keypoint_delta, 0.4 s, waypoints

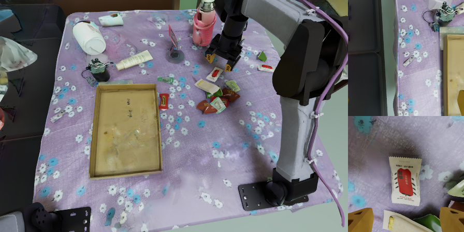R 195 495 448, 1 100 -2, 81 -2 -59, 55. L -364 240 201, -5 87 49, 99 0 11, 93. Camera 559, 5 90 42, 100 -5 0

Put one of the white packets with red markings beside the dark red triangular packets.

R500556500503499497496500502
